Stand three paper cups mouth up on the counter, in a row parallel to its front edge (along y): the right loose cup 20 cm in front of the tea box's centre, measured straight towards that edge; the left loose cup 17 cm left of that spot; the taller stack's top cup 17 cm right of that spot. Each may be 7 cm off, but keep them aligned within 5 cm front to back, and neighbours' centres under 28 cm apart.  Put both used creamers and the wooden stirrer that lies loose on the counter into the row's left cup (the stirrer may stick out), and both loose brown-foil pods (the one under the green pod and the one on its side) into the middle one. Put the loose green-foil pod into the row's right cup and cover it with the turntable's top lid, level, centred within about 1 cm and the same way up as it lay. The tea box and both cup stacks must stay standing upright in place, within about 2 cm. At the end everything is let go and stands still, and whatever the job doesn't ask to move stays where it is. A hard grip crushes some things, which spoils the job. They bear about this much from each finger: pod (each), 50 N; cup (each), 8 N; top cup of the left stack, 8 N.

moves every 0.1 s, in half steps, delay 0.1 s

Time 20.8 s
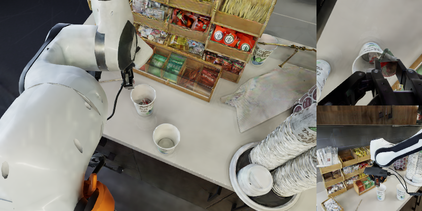C562 R476674359502600500485500599028e464577242

R521500484499496506490
R517500487501496507490
R516500488501498507490
R515502490501498507490
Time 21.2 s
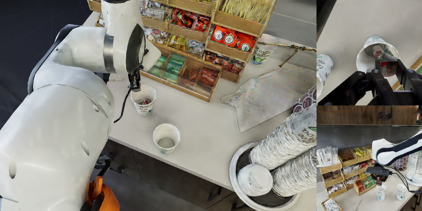C562 R481676357502600499485501599028e465577242

R514502492502498505490
R513502494502496505490
R510502494502496505490
R510502494502496505490
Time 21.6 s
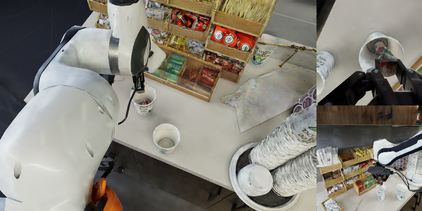C562 R483677356502600499485501599028e465577242

R506500497502496505490
R502498497502496505490
R499498497502498505490
R497498498502498505490
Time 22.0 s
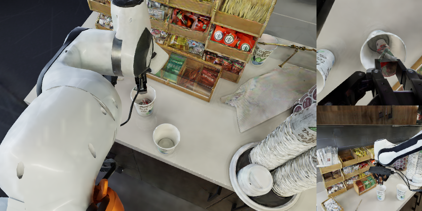C562 R485677356502600499485501599028e465577242

R497498498502498505490
R497496498502498505490
R497496498502498505490
R497496498
R497496498
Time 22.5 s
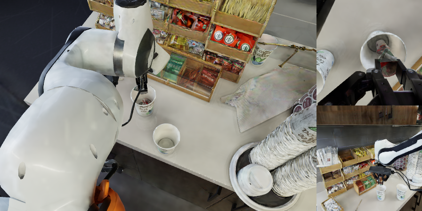C562 R485677356500600500485500599028e466577242

R497496498
R497498498
R497498498
hold
